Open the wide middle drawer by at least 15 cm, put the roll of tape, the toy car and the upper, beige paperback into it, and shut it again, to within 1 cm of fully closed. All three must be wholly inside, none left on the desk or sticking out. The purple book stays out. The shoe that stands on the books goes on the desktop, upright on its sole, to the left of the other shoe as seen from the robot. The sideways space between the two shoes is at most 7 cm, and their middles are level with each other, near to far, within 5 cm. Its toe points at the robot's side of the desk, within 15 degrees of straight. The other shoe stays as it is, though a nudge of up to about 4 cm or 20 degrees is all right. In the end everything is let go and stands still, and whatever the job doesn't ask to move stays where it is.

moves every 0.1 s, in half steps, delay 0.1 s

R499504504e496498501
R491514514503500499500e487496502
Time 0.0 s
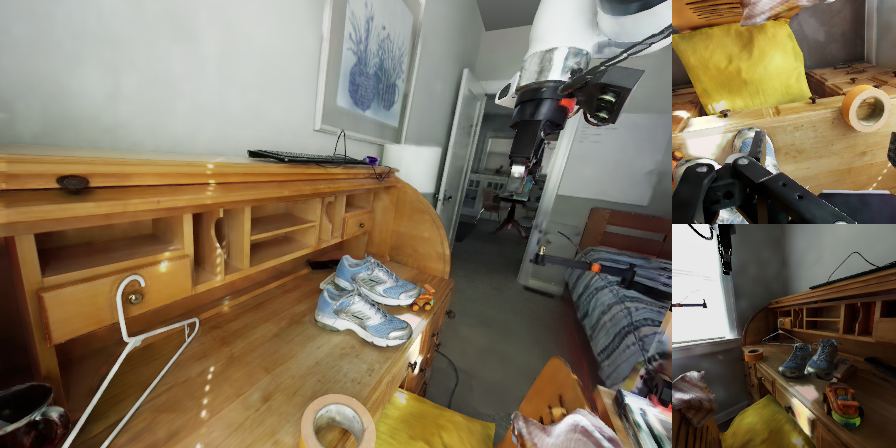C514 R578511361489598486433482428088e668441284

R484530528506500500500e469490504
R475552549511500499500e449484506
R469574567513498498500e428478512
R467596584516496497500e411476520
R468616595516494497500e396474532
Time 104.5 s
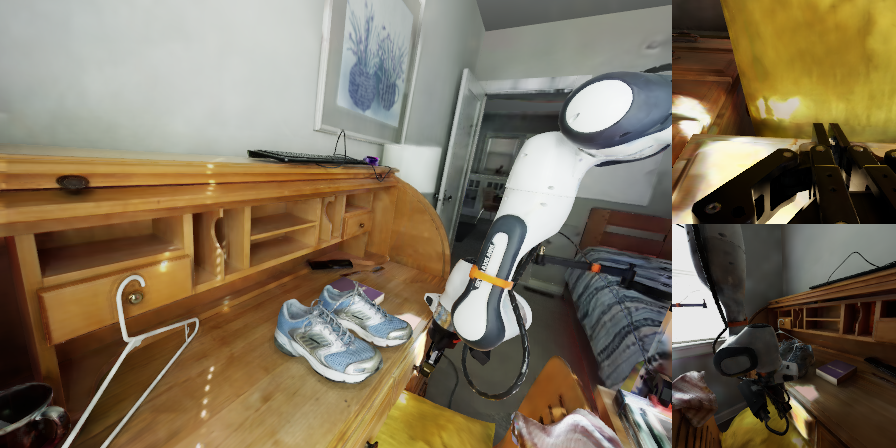C514 R576637402486598510444500417009e612475362

R477492513504506508500
R477492513504506508500
R477492511504506506500
R482492511502504505500
R489494507
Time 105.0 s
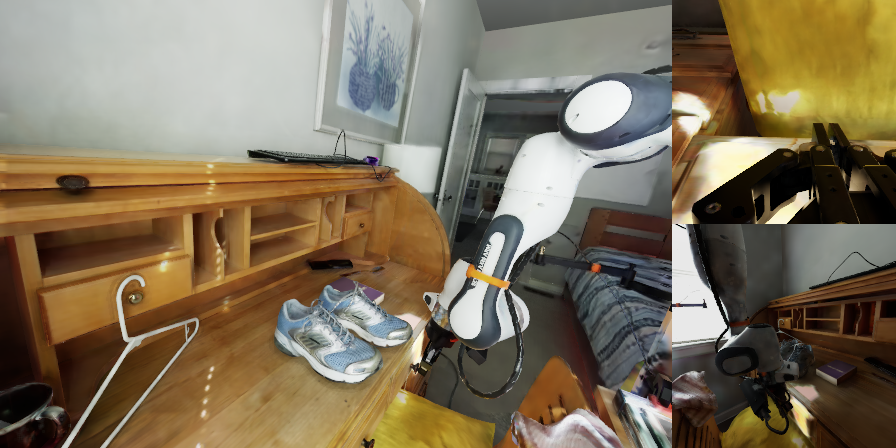C514 R574636404484598511442500419009e612476362

R497496503
hold
hold
hold
hold
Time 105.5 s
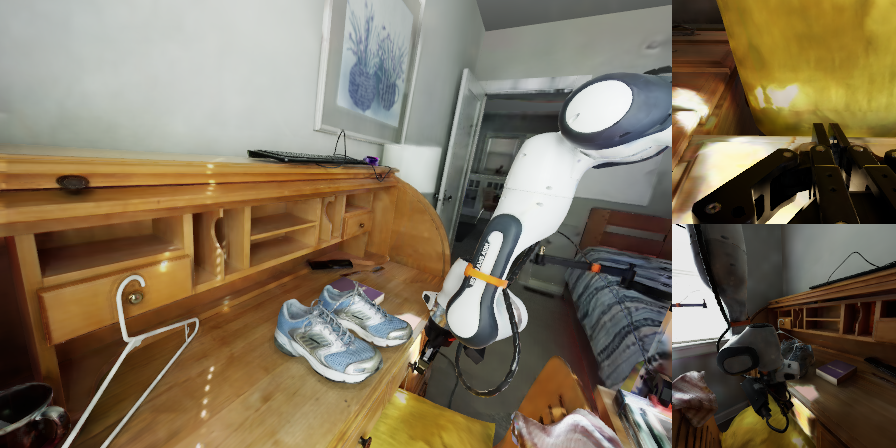C514 R573636404483598511441499419009e612476362

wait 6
R524466485502498501540
R547434467502498501540
R551394462500500500540
R554364453495498496540
R552348448494498494540
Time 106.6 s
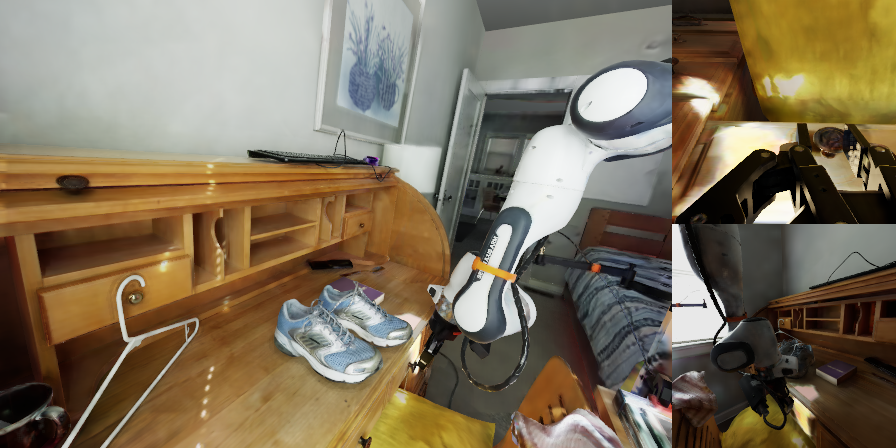C514 R574629405480597516441501419037e616470360

R552344442490498492540
R552344440491498490537
R555348438491498490528
R555396443491498490518
R552444446491500489509
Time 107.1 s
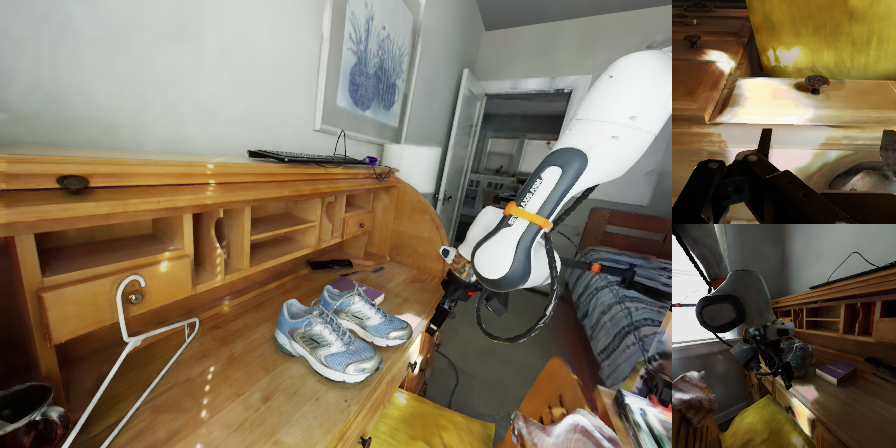C514 R576600404478596516442501419084e628450343

R546486450489500488500
R537510453489500490500
R529516457488502492500
R526516462489502494500
R522510472491502495500
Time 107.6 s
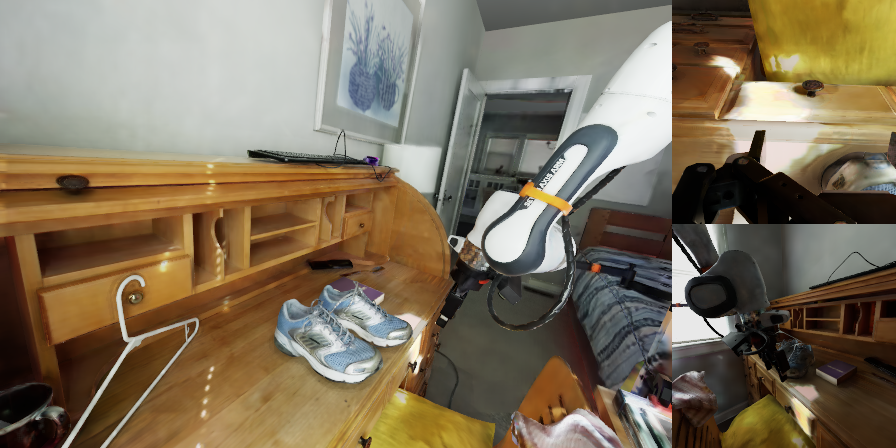C514 R580595401481597515442501418088e631445335

R517504482495502496500
R509498492
R503496499
R501496503
hold
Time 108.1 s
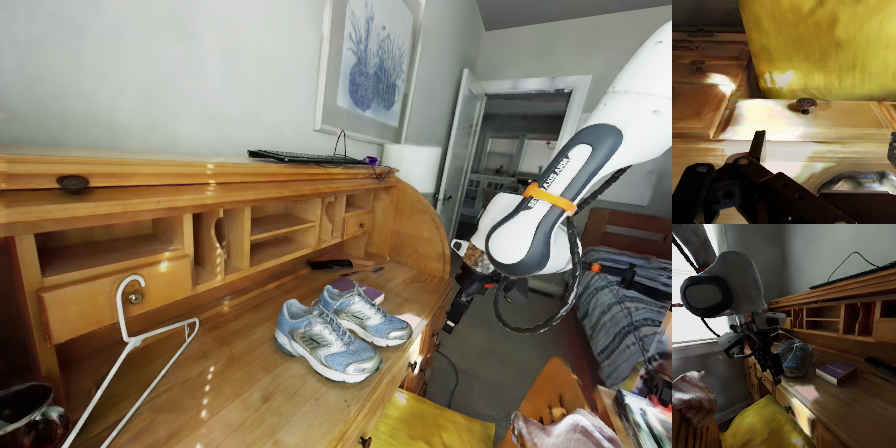C514 R582596397483598512442500419088e631444334

hold
hold
hold
hold
hold
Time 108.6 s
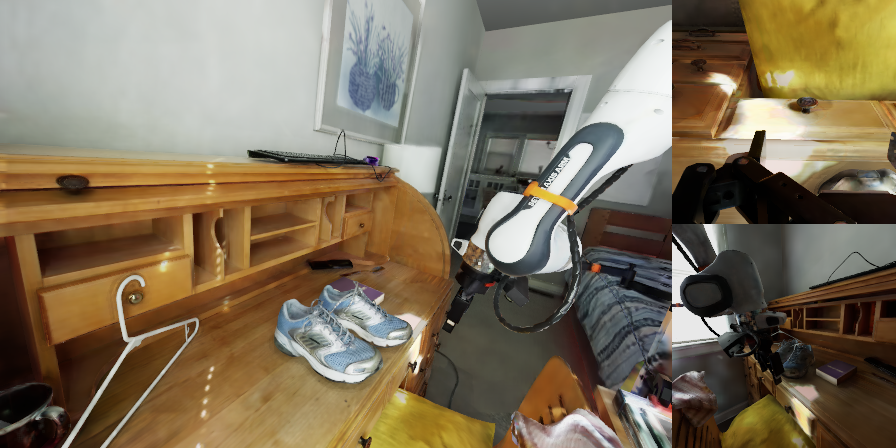C514 R582595398483598512441500419088e631444333

hold
hold
hold
hold
hold
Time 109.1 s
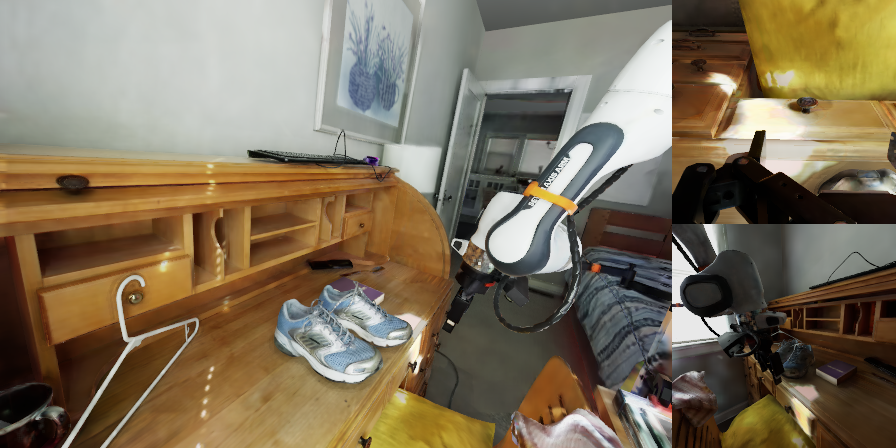C514 R582595398483598512441500419088e631444333

hold
hold
hold
hold
hold
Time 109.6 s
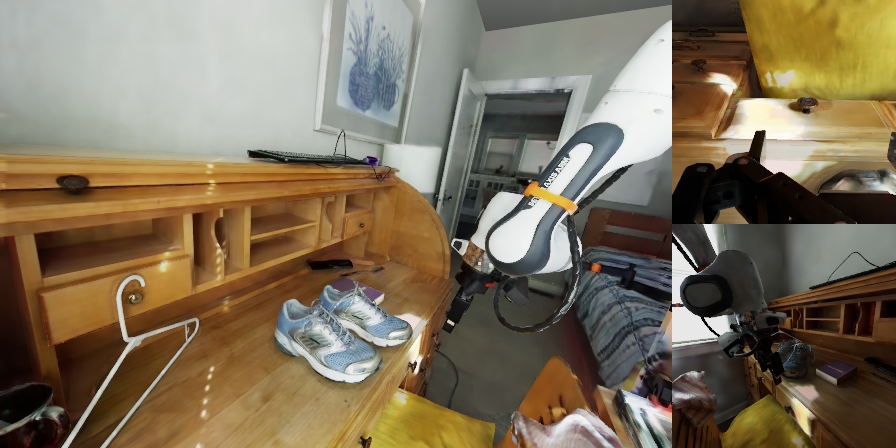C514 R582595398483598512441500419088e631444333

done
